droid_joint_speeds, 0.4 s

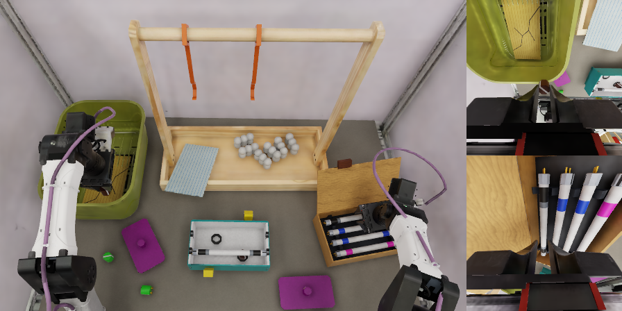R joints -20 95 65 -36 -1 61, 357 -400 80, 36 -11 -93, -93 -18 -34, 25. L joints 5 112 124 -86 0 5, 384 344 230, 26 3 -97, 1 -100 -3, 23. Camera 4 -2 1050, 50 0 -86, 1 -100 1

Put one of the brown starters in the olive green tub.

[0.00, 0.00, 0.00, 0.00, 0.00, 0.00, 0.72, 0.25, 0.22, 0.19, 0.03, 0.13, 0.47, 1.00]
